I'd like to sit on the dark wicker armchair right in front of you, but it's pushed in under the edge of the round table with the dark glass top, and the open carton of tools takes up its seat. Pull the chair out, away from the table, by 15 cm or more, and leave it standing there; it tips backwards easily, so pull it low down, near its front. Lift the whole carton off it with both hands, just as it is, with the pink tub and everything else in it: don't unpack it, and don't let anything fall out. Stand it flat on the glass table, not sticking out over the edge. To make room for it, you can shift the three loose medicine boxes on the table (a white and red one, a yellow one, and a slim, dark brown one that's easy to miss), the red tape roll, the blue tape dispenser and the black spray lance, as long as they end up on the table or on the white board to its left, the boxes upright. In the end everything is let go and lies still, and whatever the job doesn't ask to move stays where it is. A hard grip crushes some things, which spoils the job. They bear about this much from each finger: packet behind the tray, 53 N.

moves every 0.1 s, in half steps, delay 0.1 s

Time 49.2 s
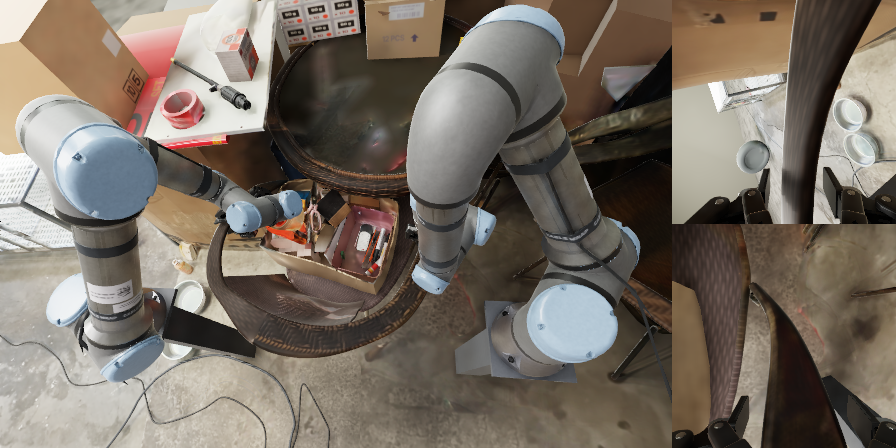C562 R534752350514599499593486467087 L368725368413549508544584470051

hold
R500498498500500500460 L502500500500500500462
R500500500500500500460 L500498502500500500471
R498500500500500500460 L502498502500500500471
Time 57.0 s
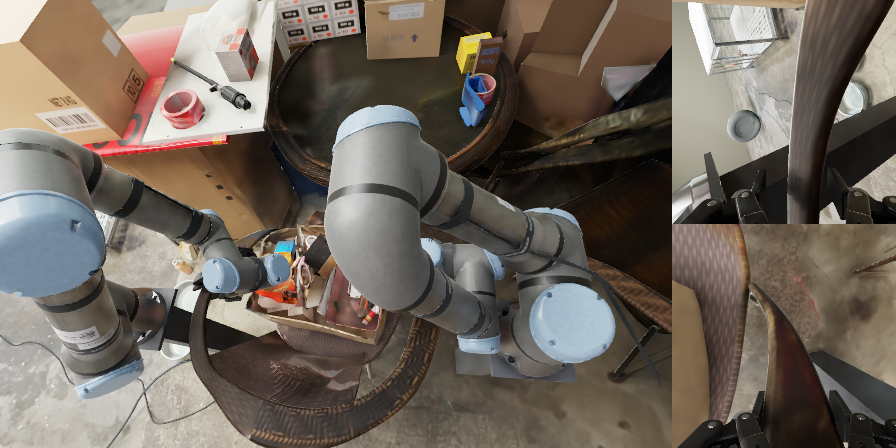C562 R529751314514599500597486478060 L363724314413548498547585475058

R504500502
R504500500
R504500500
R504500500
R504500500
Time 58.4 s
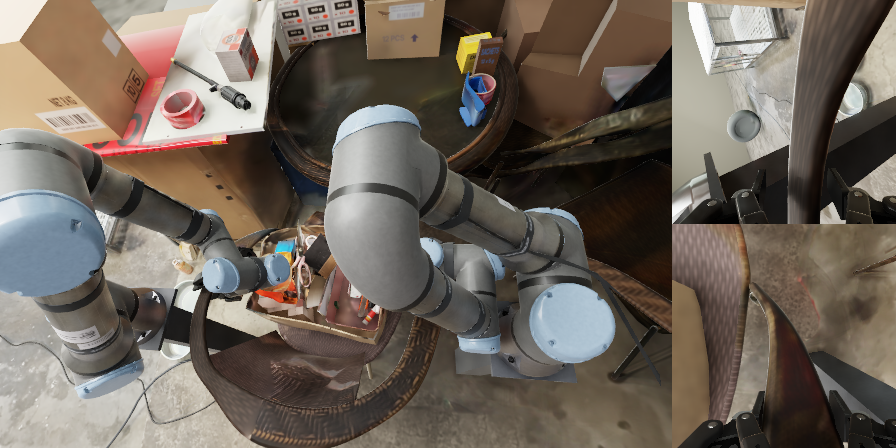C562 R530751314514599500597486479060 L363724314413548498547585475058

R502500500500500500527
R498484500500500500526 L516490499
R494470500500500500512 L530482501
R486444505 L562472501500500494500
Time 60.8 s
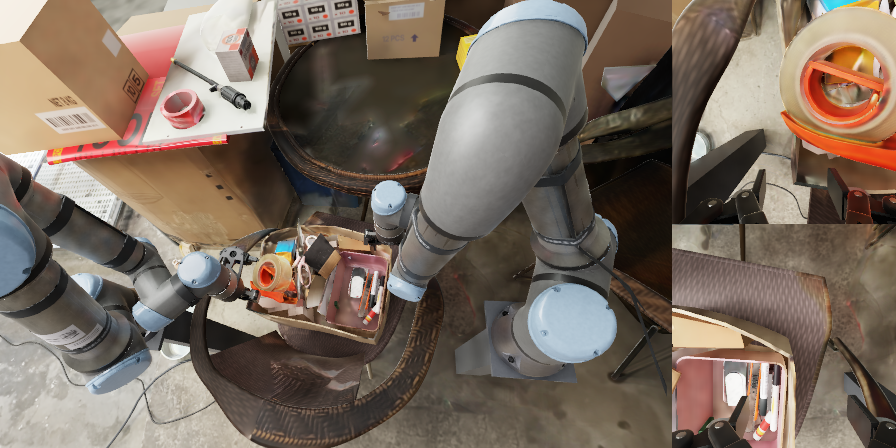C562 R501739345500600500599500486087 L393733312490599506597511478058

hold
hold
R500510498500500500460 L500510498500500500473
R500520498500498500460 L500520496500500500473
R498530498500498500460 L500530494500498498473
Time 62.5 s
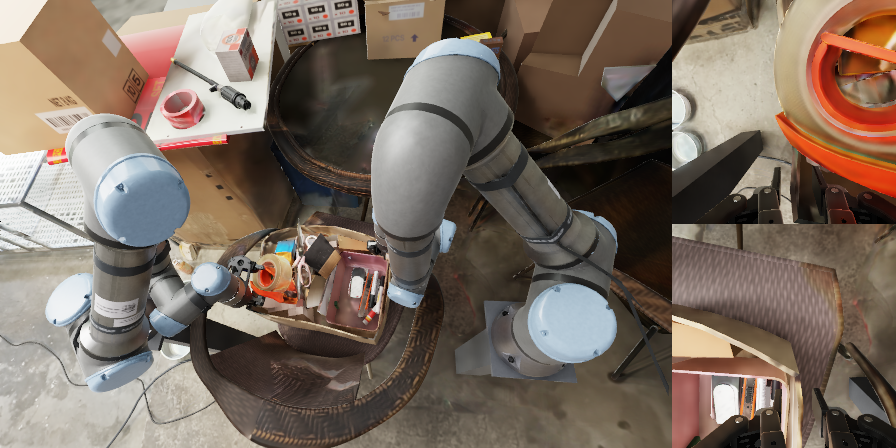C562 R501755344500600500599500486031 L391749311491599505597510479031

R502510498 L502508502
R502506498
hold
hold
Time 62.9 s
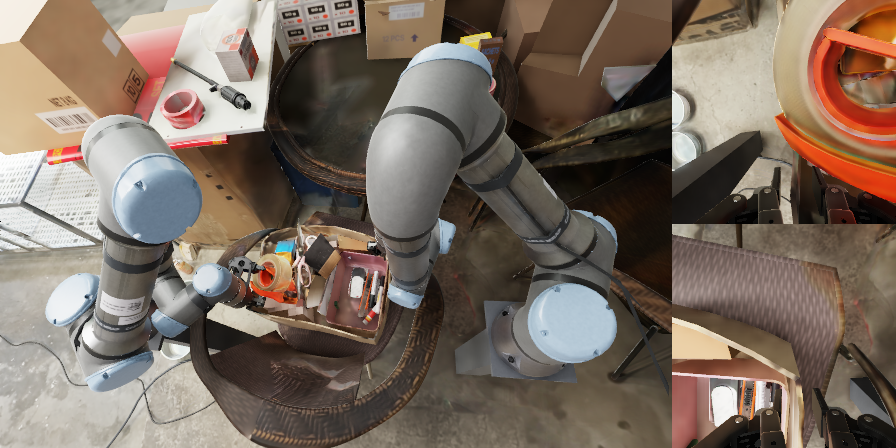C562 R501756344500600500599500486031 L391750311491599505597510479031

hold
hold
hold
hold
R500498500500500500469 L498498500500500500469
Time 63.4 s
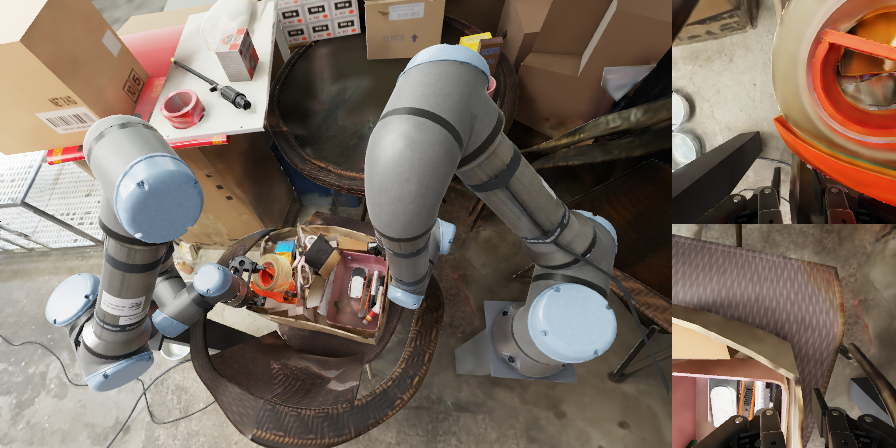C562 R501756344500600500599500486031 L392750311491599506597510479031

R500498500500500500469 L498498500500500500469
R500498502500500500469 L498498500500500500469
hold
R498498502500500500479 L500498498500500500481
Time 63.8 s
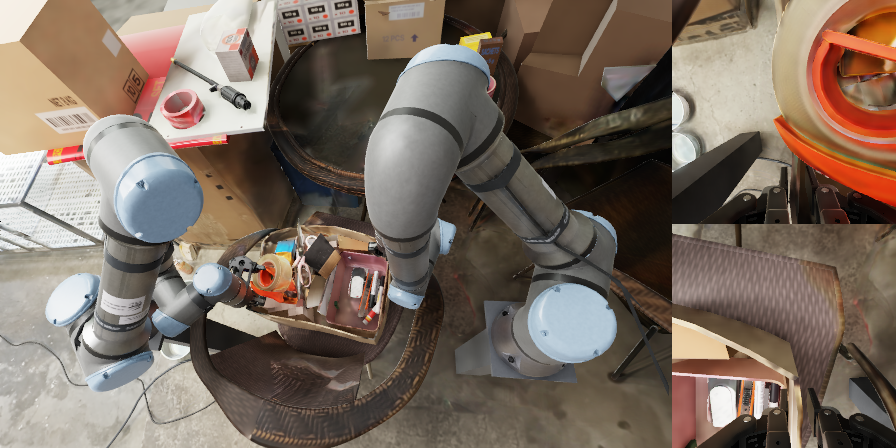C562 R501756344500600500599500486014 L391750312491599506597510479014

R498498502500500500493 L500498500500500500492
R496498502500500500493 L500498500500500500492
R496498502500500500493 L500498502500500500492
R496498502
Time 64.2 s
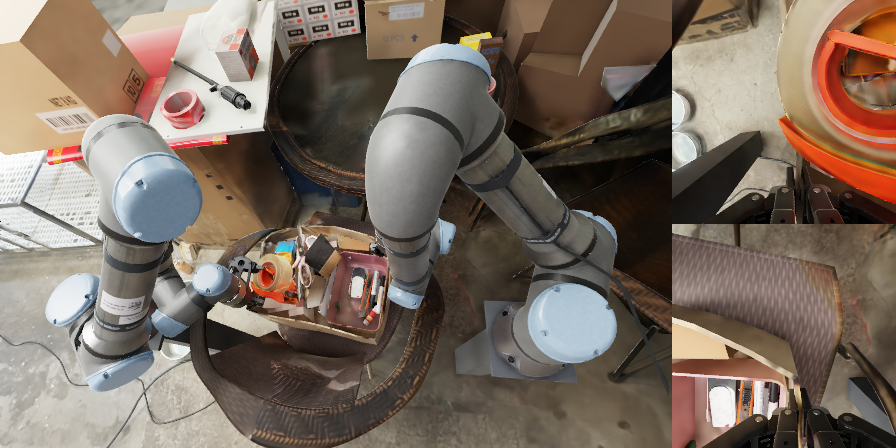C562 R502756344501600500599499486006 L391750311491599505597510479008

hold
hold
hold
hold
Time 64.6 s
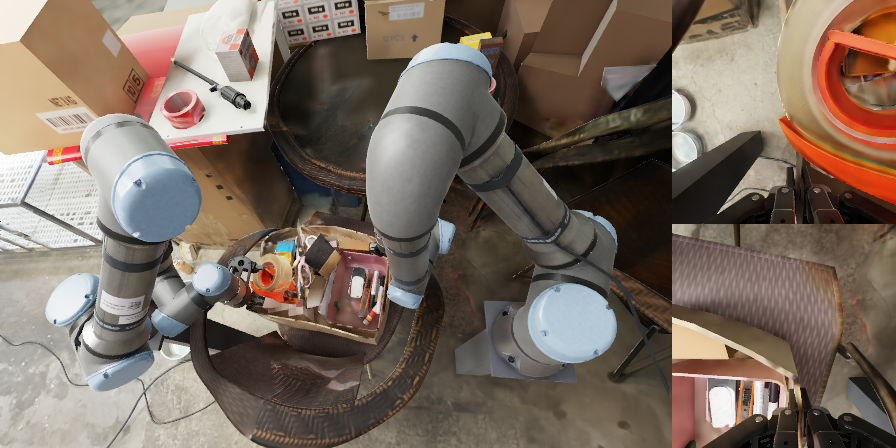C562 R502756344501600500599499486006 L391750311491599505597510479008

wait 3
R498496500 L502494500
R498492500 L502490500
R498484502 L502482500
R498476500 L502476500
R498470500 L502470500
R498466500 L502466500
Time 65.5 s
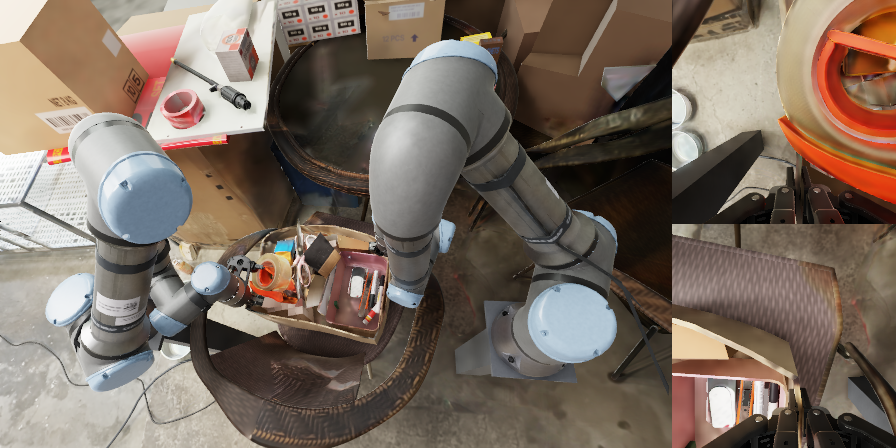C562 R501755344501600500599499486006 L391748311491599505597510479008

R498472500 L502472500
R498480500 L502480500
R498488500 L502488502
R498494500 L502494502
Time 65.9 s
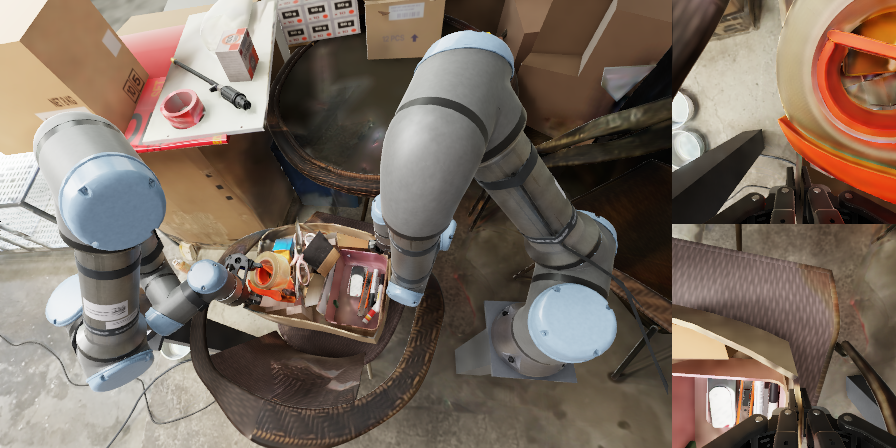C562 R501751344501600500599499486006 L391745311491599505597510479008

hold
hold
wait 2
R498480500 L502480500
R498460500 L502460500
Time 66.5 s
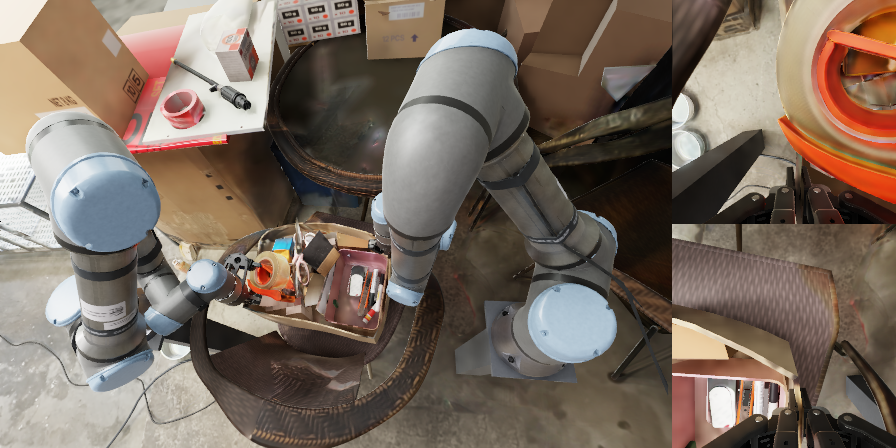C562 R501751344501600500599499486006 L391744311491599505597510479008

R500424500 L502422500
R500392500 L502392500
R500364500 L502364500
R500346500 L502346500
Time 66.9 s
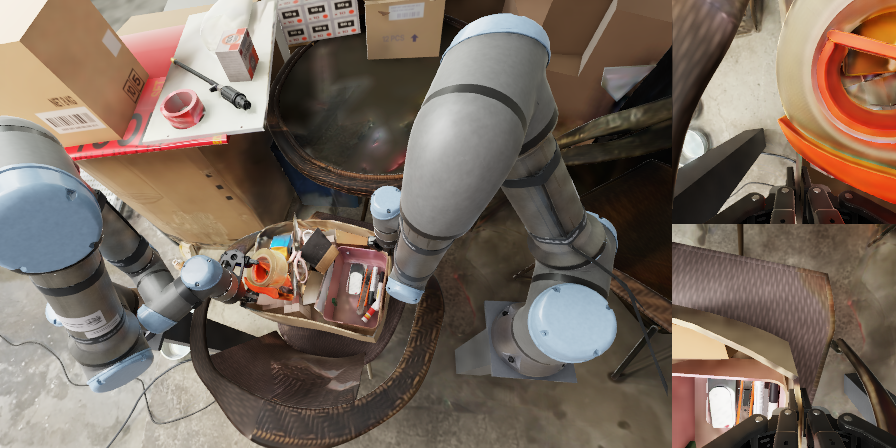C562 R501743344501600500599499486006 L391736311490599505597510479009

R500336500 L500336500
R500330500 L500330500
R500328500 L500326498
R500326500 L500324498
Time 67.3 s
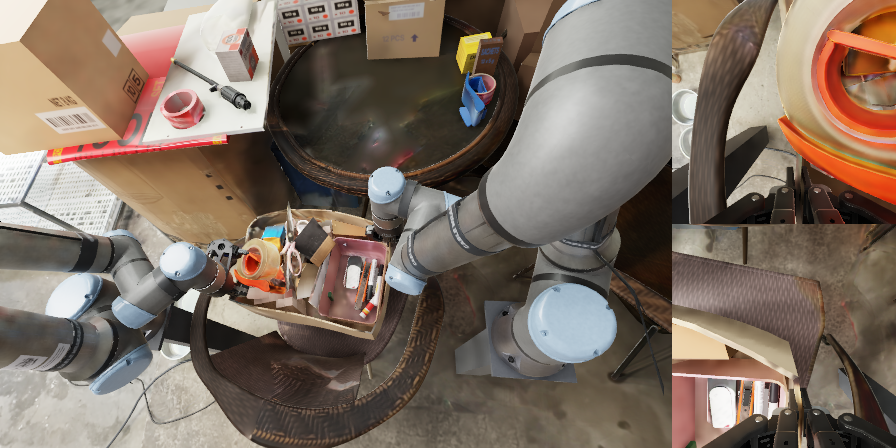C562 R501724344501600500599499486006 L391718311490599505597510479009

R500326500 L500322498
R500324500 L500320498
R506324502 L504320500
R510324505 L508320503
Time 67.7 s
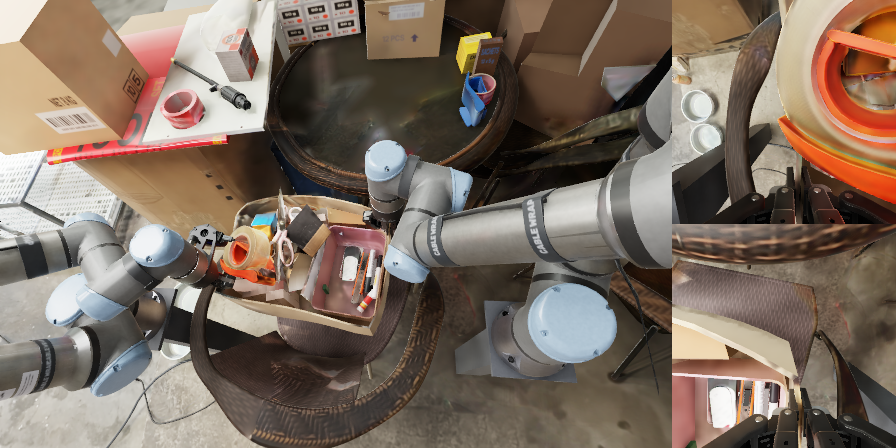C562 R501703344501600500599499486006 L391697311491599505597510479009

R525330512 L525326510
R541334519 L539330517
R566350530 L564346529
R587364541 L585360539
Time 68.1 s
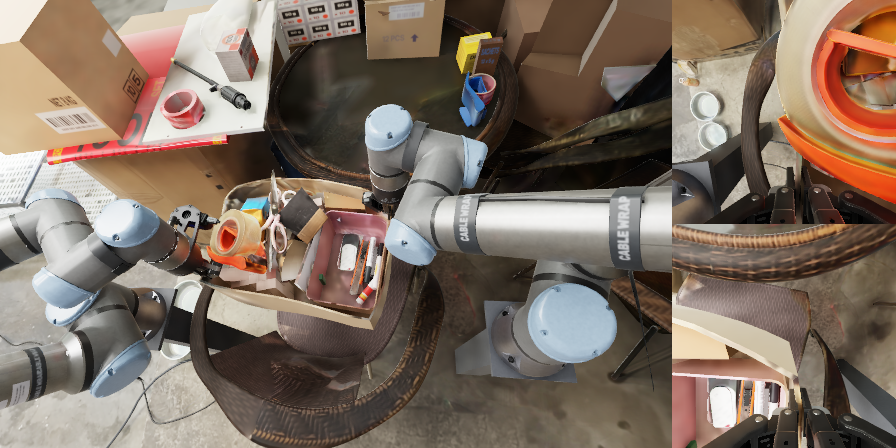C562 R504683346501600500599499487006 L394677313491599505597510479009

R610390551 L608384551
R627410561 L626406559
R641436566 L639434566
R649456571 L647454568
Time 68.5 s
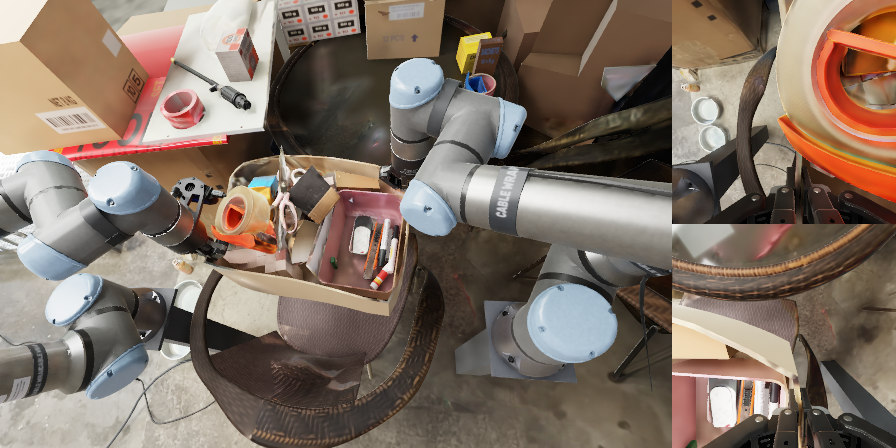C562 R516668351500600500599500487006 L405662318491599505597510479009

R652474577 L650470575
R652484583 L650482581
R647490595 L645488592
R640494604 L638492602
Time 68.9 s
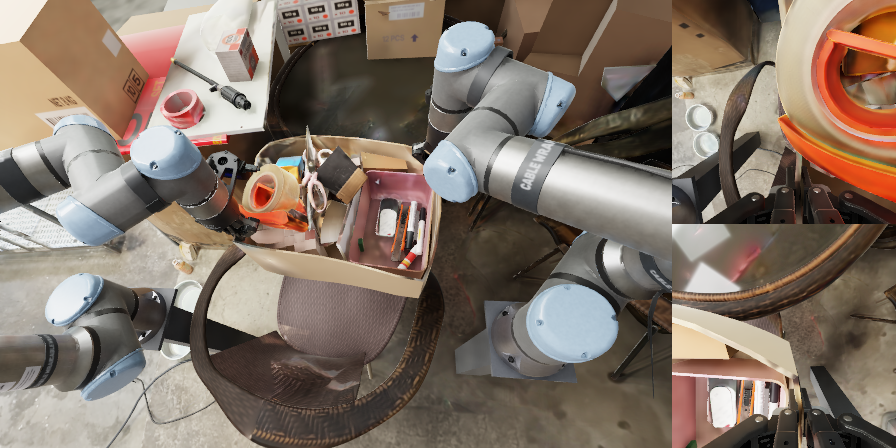C562 R533664360500600500599500487006 L423657327491599505597510479009

R627496619 L625494617
R615498632 L614496630
R596500647 L594498644
R579502655 L578498653
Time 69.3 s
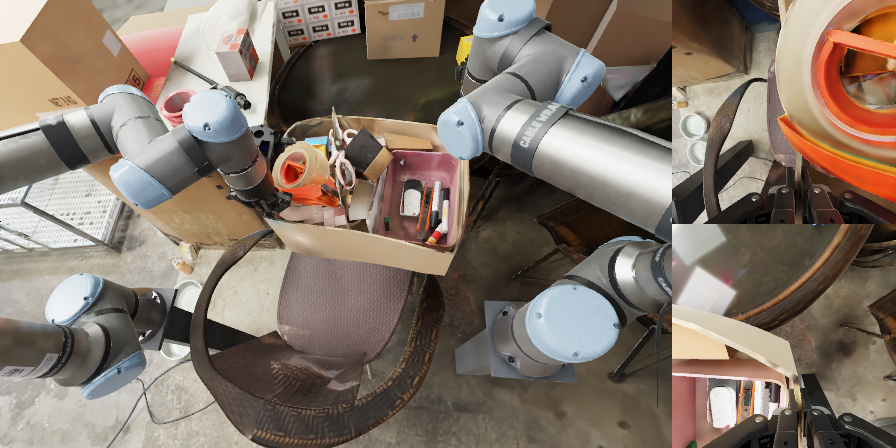C562 R548663373500600499599500487006 L438656340491599505597510479009

R558504665 L559500661
R544504670 L542502668
R528506675 L528502673
R517508676 L516504674
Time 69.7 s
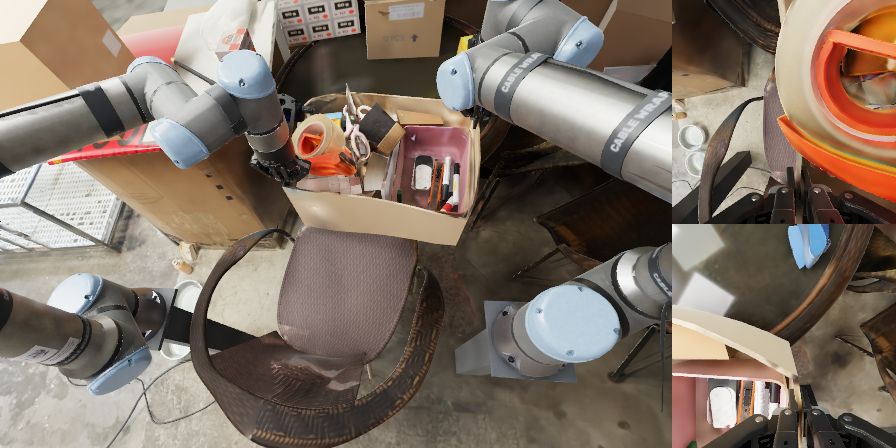C562 R556663392500600499599500487006 L446657359491599505597510479009

R509508677 L507504675
R505510677 L503504677
R503510677 L501504677
R501510677 L501504677
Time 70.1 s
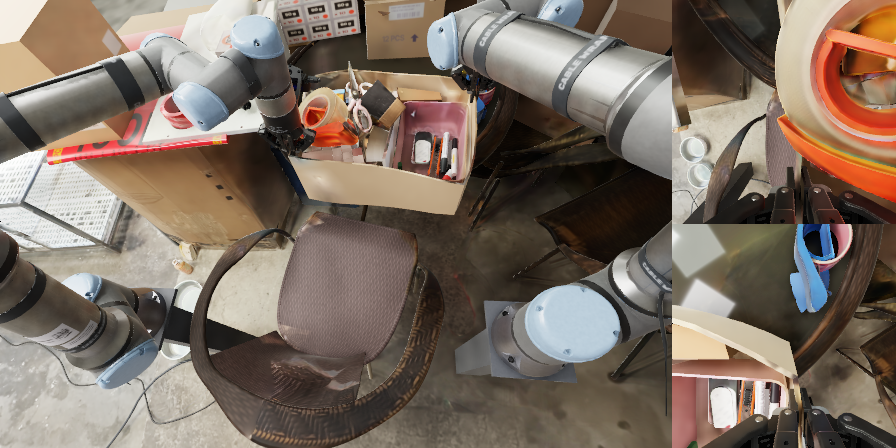C562 R558663413500600500599500487006 L448657380491599505597510479009

R501510677 L501504677
R501510677 L501504677
R501512677 L501504677
R499512675 L501504675
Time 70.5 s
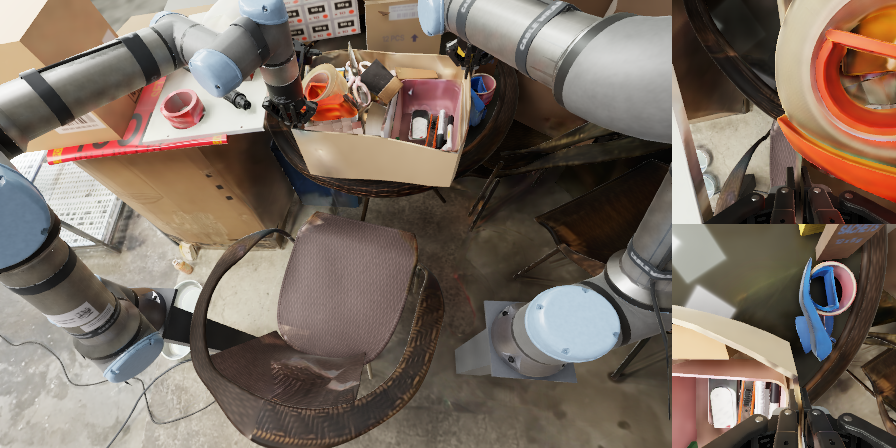C562 R558664434500600500599500486006 L448658401491599505597510479009

R499512675 L501504675
R499512675 L501504675
R500520671 L500512671
R500528667 L500520667
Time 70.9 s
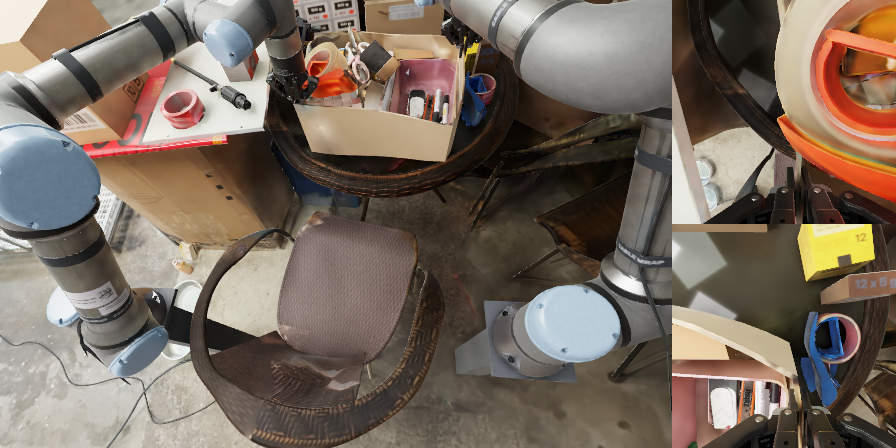C562 R558665455500600500599500486006 L448659422491599505597510479009

R499546626 L501538627
R501562588 L501554588
R500562550 L502552552
R500554526 L502546528
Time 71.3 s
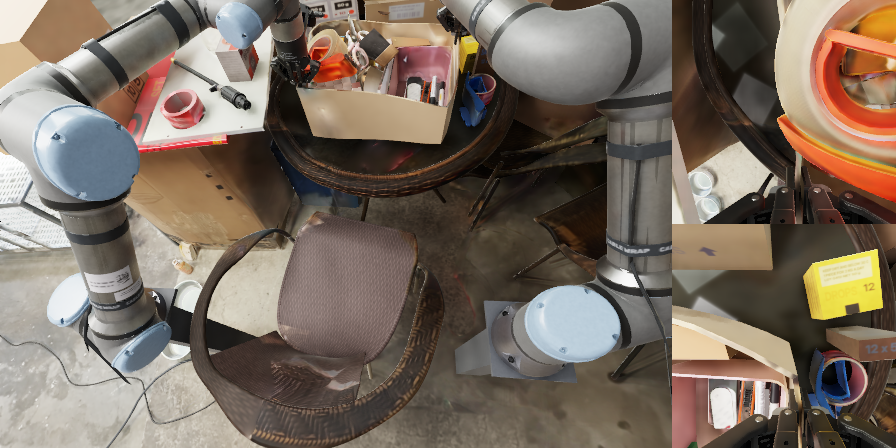C562 R558669471500600500599500486006 L448663438491599505597510479009

R501546514 L501538516
R499538508 L501530508
R500530504 L502522504
R500522502 L502516502
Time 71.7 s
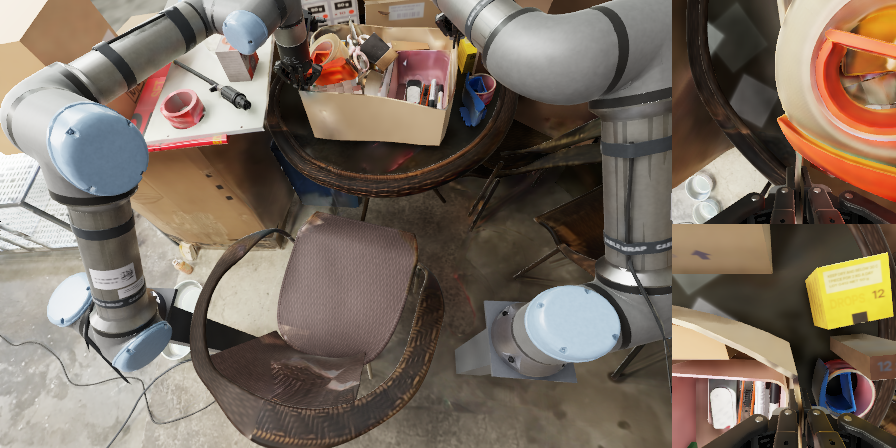C562 R558674474500600500599500486006 L448668440491599505597510479009

R500516502 L502508502
R500512502 L502504502
R500508502
R500506500
